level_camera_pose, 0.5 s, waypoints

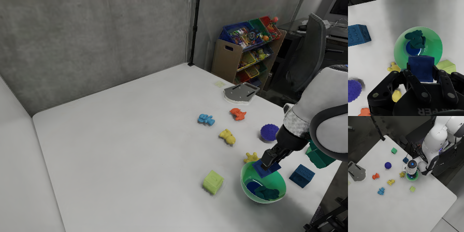R 329 489 320, -9 100 -2, -89 -9 -45, 48. Camera 641, 1 66 75, 100 -2 0
R582622330491600498411491455048

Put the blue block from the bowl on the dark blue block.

R622622337513598488421504439008
